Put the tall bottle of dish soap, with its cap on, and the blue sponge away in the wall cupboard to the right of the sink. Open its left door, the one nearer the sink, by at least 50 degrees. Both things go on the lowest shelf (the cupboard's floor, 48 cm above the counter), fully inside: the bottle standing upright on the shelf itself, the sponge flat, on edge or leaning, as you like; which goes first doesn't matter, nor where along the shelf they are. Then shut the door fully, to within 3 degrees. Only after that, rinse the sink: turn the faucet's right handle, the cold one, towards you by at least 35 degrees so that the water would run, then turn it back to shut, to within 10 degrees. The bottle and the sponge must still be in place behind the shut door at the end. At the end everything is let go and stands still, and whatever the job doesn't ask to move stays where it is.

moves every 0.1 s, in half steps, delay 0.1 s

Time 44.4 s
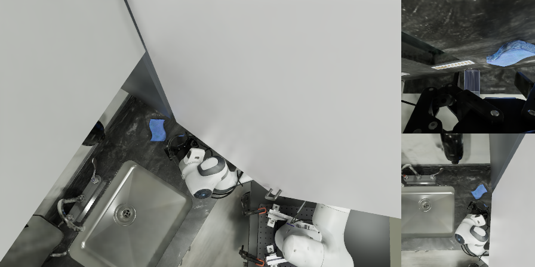C581 R470836305468560573409502458088e611774264

R385500523486510497500
R413504519486506497500
R449512513488502496500e443508488
R476518508488500496500e472506494
R490516504489498497500
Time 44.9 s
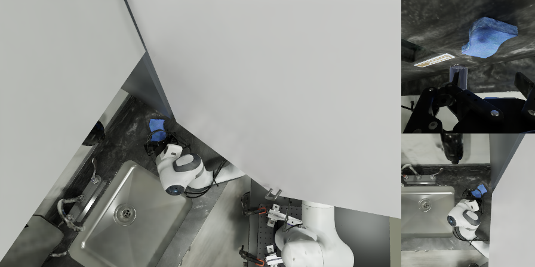C581 R454834308472562574407501464088e592775262

R494510499492496498500
R491506494492496498500
R490506492492494498500
R490504492493496500500
R491500494496496500500
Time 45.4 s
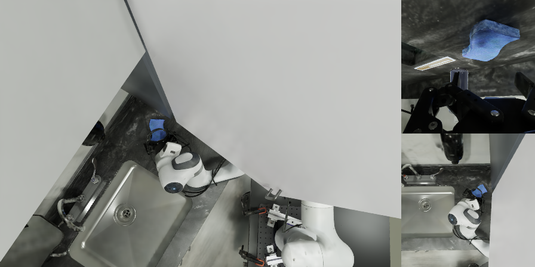C581 R454836308473564572407501463088e591775261

R493498497
R496498498
hold
hold
hold
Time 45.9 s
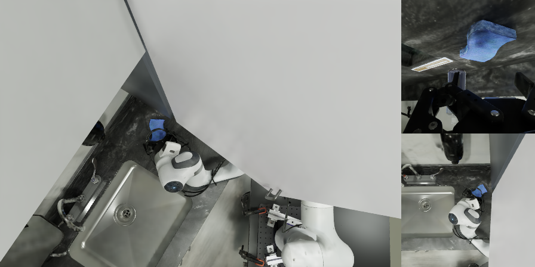C581 R453836308472565571407501462088e591776261

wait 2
R499518506
R496532512
R492560521500498500500
R489582531500496500500
R485584533e475524494
R485576533504496502500e472520494
R485554528507498503500
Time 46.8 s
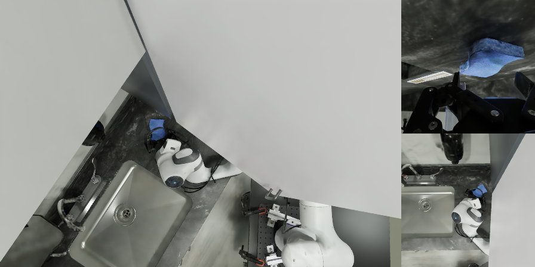C581 R453849311471568568408500461088e589779261

R487534525508500502500
R488514519508500505500
R492508514508502505500
R496504512508502505500e492494498
R497502511508502505500e493492497
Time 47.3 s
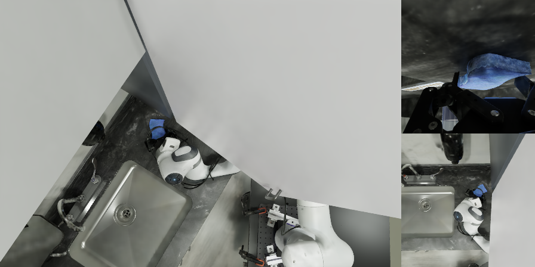C581 R451853313471568568409501460088e586781261

R497500511508502505500
R499496510508502505500
R501494509507502503500
R503494508
R501492506
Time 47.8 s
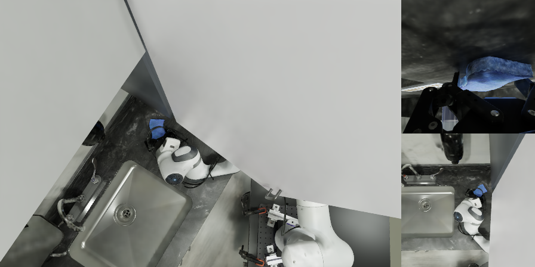C581 R451854314470566569408500460088e586781260

R500492504
R501492502
R500494500
hold
hold
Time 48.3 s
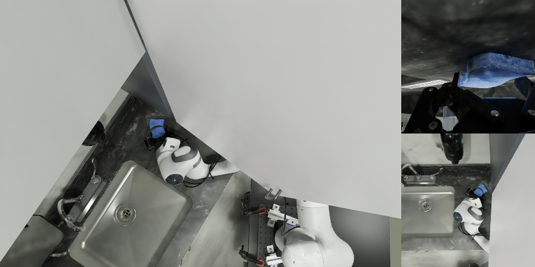C581 R451853315470564570408501460088e585780260

R501504497
R501504497
R501504497
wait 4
R501502497498500501460
R501502497498500501460
R502502496498500501460
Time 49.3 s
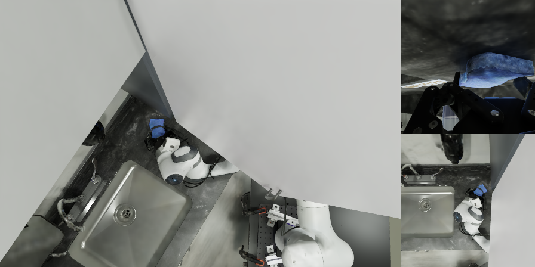C581 R451853314470564570408501460075e585780260

R503502498499500498460
R503502498499500498460e496486498
R503502498499500498460e496484498
R507488496499500498460
R510474494499500498460
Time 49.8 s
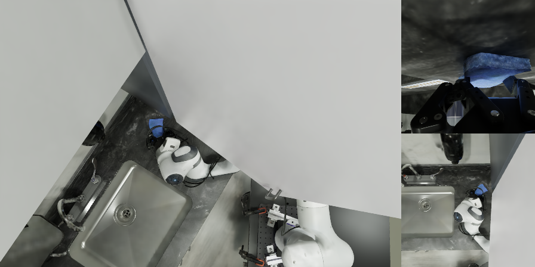C581 R451853314470565570408500460058e586778260

R528450480502498496460
R546430469507496496460
R585414447510492494460
R617402431515492490460
R645404416518490487460
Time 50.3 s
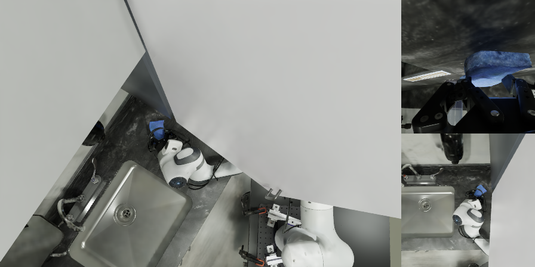C581 R456843309467564570410502456055e594769260

R662410405519490486490
R672418406521490484490
R680424411522490486490
R687426432520492487490
R691428451519494488490
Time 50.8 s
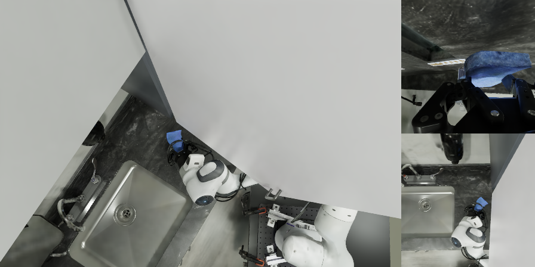C581 R483830294465560572414510450054e619751256

R691430481515496490490
R687434501512494493490
R678440528508494495490
R669442547505494497490
R656444568504494500490
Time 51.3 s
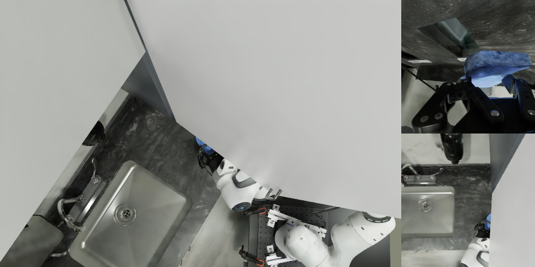C581 R517820296466558574415514450054e648740240

R645442581502492503490
R622422586500490504490
R603402589500488507490e588526419
R570370586499486506490
R546348585499482506490
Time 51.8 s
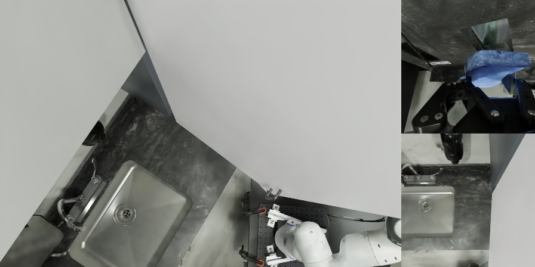C581 R543811312463560571415509448054e667740223

R515332573500480504490
R497328563502478503490
R481324552503476501490
R474320545502476499490
R463316539503476498490
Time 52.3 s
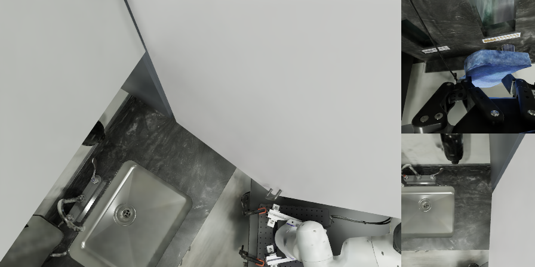C581 R544782323452562563421502438054e669738218

R457316537502476496490
R448320530500474496490
R442320524498472497490
R440320521498472497490
R441322518498472497490
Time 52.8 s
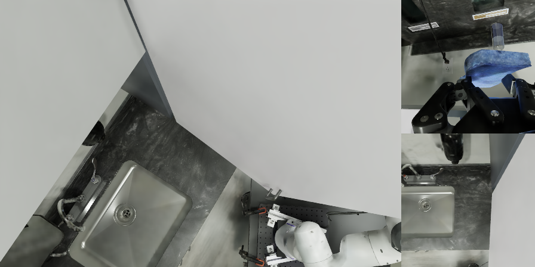C581 R534750327445563555429501429054e662736224

R447338517498474497490
R452354514497476495490
R465384512499480494490
R474408511499484494490
R489438509501490494490
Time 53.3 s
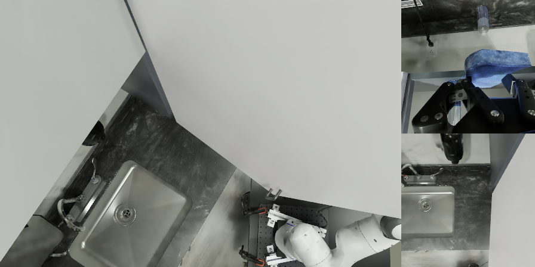C581 R523726329438564546438498421054e652735234

R503460508503492493490
R510476505503494493490
R515484505503496493490
R514488503503496493490
R513488501503496493490
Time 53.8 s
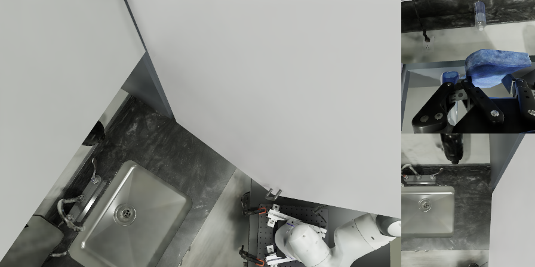C581 R522723330438564546440498420054e649734236

R510488501503496493490
R506490499
R502492499
R499498498
hold
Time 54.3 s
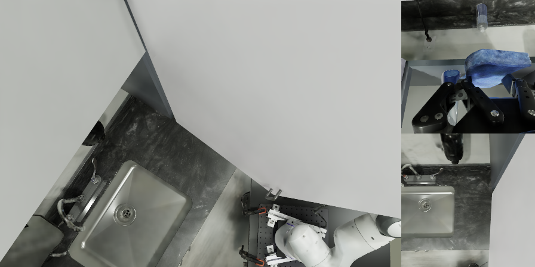C581 R523721330439565545441501419054e648734236

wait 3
R483504506498496501490
R464504511498492501490
R427508520498482501490
R397510527500476500490
R373512535499470503490
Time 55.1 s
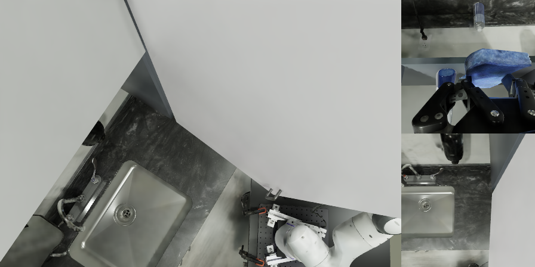C581 R516722331436565541447501416054e641735240

R360510541499466503490
R357510543499464503490
R359508546498464504490
R374512544498468504490
R390514543498472504490
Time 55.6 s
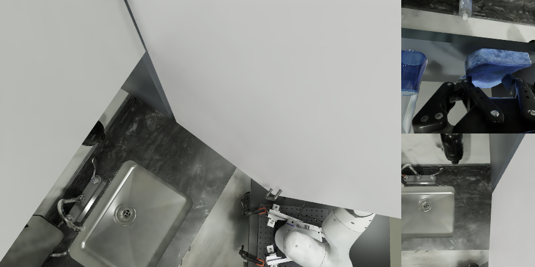C581 R490724336430565527466502406054e619738249

R415530537495478503490
R436546533495484503490
R460550527495490503490
R479552523498494504490
R492538517
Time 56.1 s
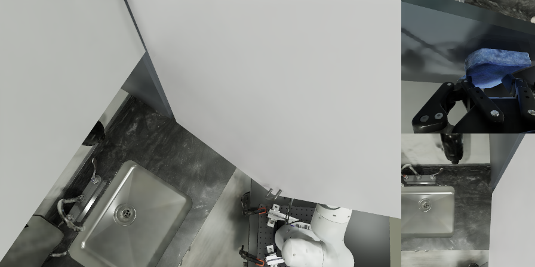C581 R478730339427566519476501403054e602743252

R497524514
R496516509
R496512509
R496512509
R496512509
R496512509
R497510507
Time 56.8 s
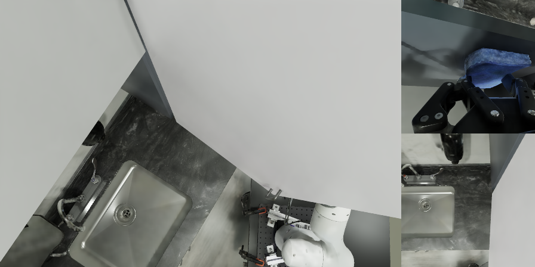C581 R478731341426565518476500403054e601745253

R498510504
R498510501
R498510501
R498510501
R498510501
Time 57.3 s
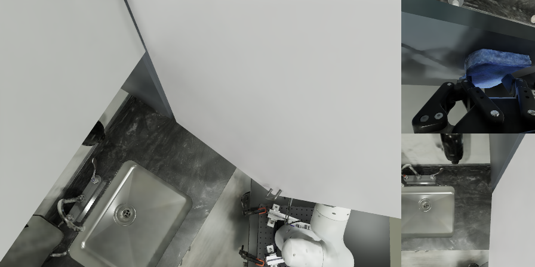C581 R478731341425564518476500403054e602745254

R498510501
R498510501
R498510501
R498510501
R498510501
R498510501501500497534
R498510501501500497534
R500510500501500497534
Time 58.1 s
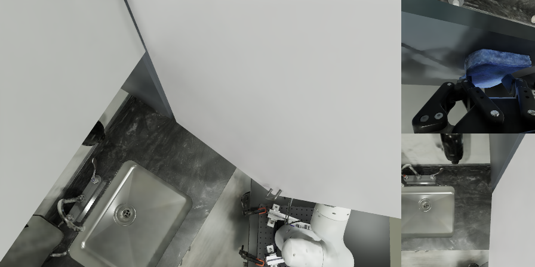C581 R478732341425564519476500403061e602746254

R500506500499500498527
R510486496499500498517
R521466496500502500507
R540442492
R554424485
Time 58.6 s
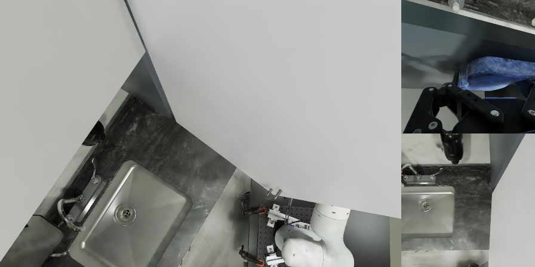C581 R478733341425564518477500403088e604746254

R573414478
R585412470500504496500
R606416455498508497500
R622422442496514498500
R642430425494520499500
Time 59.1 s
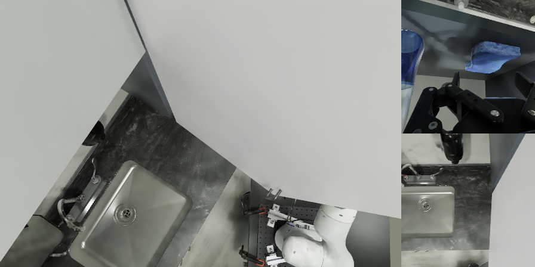C581 R493719339425563522474503403088e615742251

R654438415493524500500
R657446408493528500500
R655454405493528500500
R647462399494530501500
R640466396492528503500e639482398
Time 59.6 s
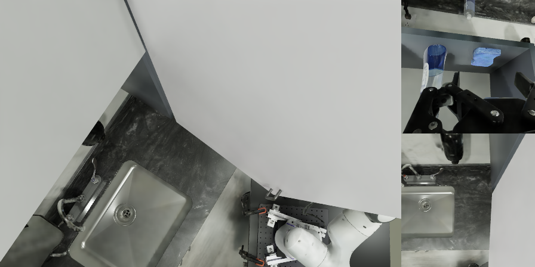C581 R524706328429562534459504409088e642738241

R634474385493528504500e632492394
R630480380492526505500
R625488372493526507500
R622494364491524508500
R620502356491522508500
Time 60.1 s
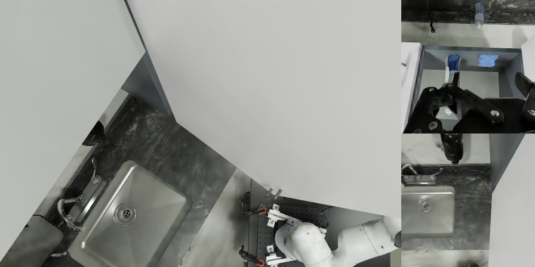C581 R551699310436560548443505418088e665738222

R617508351491522508500
R611514345492520510500
R605520344492520510500
R598526340492522510500
R594528337493522507500
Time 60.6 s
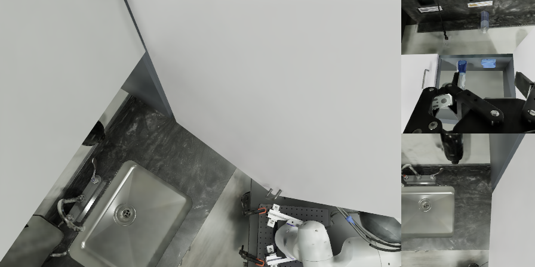C581 R573697284442557558431505427088e681746201

R581530331493528507500
R569532327493532507500
R537532326494540509500
R512534327495548508500
R468534340494556506500e473470359
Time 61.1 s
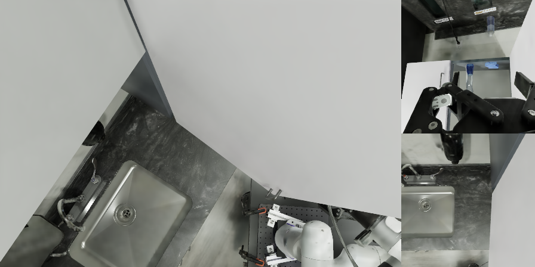C581 R586698253453553571418503443088e687754180

R434534353493564504500
R396532379490568504500
R368526399489570502500
R342524429489572502500
R328520452488574503500
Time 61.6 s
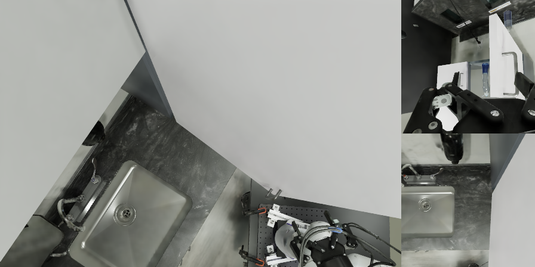C581 R570703228482548586402502478088e675743157

R326520489486574504500
R326520520482572504500
R339526563480568506500e255342531
R348530593479564508500
R375530609482552509500
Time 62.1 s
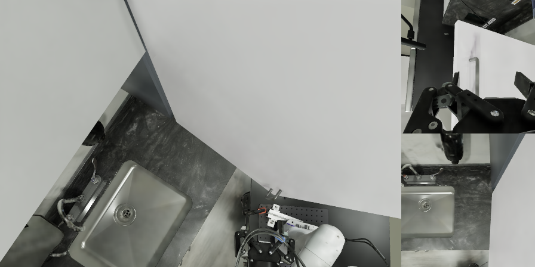C581 R542708232518549586402502520088e642719148

R396524613485544510500
R427516591488534507500
R448508568491526508500
R466500533493518507500
R480494510494512506500
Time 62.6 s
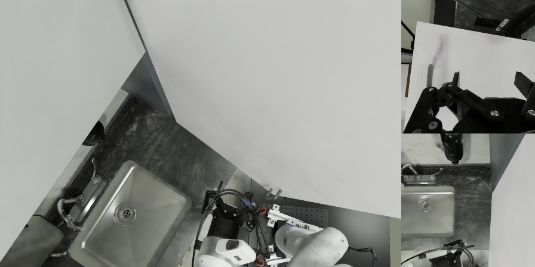C581 R530713251532553579407502537088e619707159

R488492496494510506500
R493494493496508505500
R492498495496508505500
R493500497496508505500
R493502500496506505500
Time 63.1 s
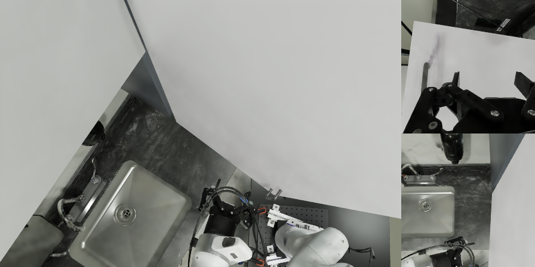C581 R529712250534553578408501539088e616706162

R492504503496504505500
R496504500
R499504498
R500504496
R501504494
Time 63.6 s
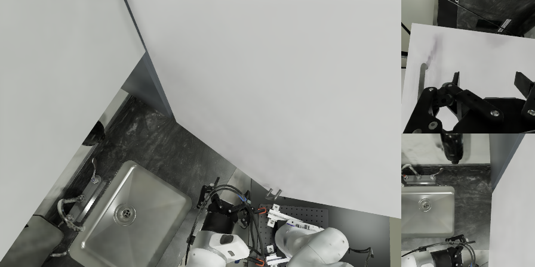C581 R528712251534555576409500541088e614706163

R501504494
R502502496
R503502498
R503500498
R503500498
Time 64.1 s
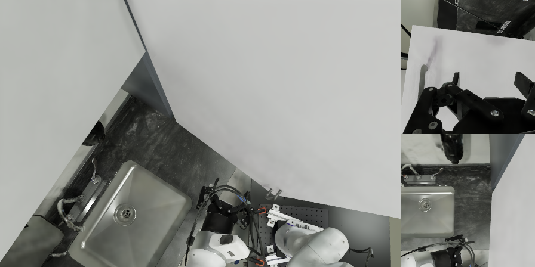C581 R528712250534556576409500541088e614706163

R504498500
R504498500
hold
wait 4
R509504511501500497460
R514504519501500497460
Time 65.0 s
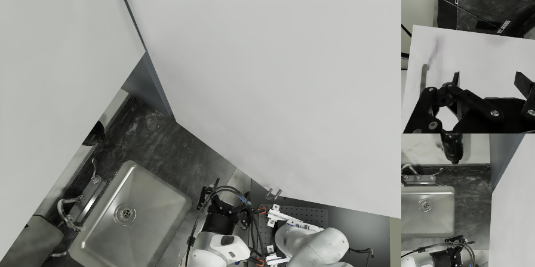C581 R528712250534555576409500541085e615706163

R523502528501498497460
R525500536502498499460
R526498541502496499460
R524498542502494499460
R524498542501492497460
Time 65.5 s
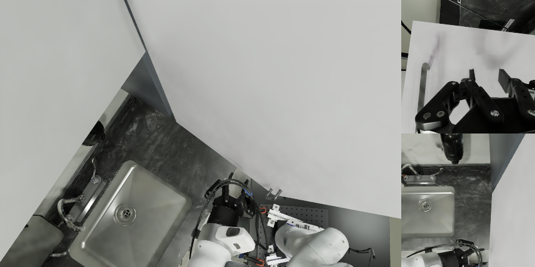C581 R533712256536556575410500543034e616706162

R524498542501490497466
R524498542501486497476
R525498543502482496486
R531500554502480496500
R539500565501476497500
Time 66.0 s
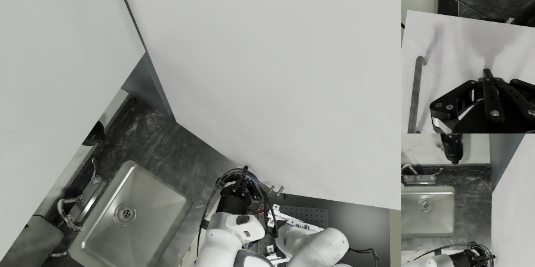C581 R537712263532556576408500539000e620707161

R544502586501472497500
R548502600501468497500
R546502615501464497500e561508514
R543504624502462496500e556504526
R532504631502460496500
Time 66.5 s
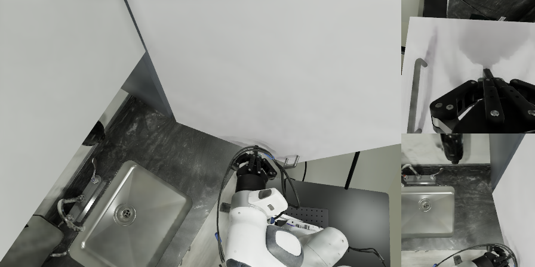C581 R546712280518558579403498523000e627708161

R524504636503460493500
R511504637505462492500
R497504639505462492500
R477506640504462491500
R462506642504460491500
